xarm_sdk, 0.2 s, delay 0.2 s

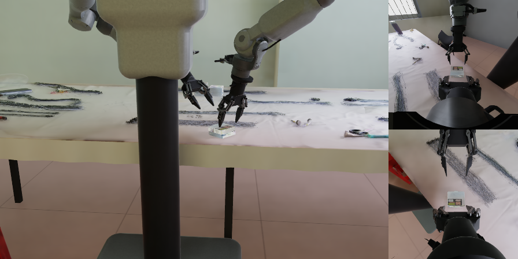R 188 -220 51, 18 21 -96, 76 -65 -1, 88. L 269 -133 95, -51 -57 -64, -75 67 0, 72. Camera -1217 -235 465, 95 9 -30, 10 -100 0
right.set_servo_cartesian([187.8, -220.1, 51.1, -179.6, -16.1, 49.0])
right.set_gripper_position(839)
left.set_servo_cartesian([268.8, -133.0, 95.5, 179.6, -50.0, -131.5])
left.set_gripper_position(688)

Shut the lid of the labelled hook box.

right.set_servo_cartesian([177.1, -237.2, 93.2, -180.2, -15.9, 54.3])
right.set_gripper_position(850)
left.set_servo_cartesian([276.6, -125.9, 110.2, 180.2, -50.3, -132.0])
left.set_gripper_position(850)
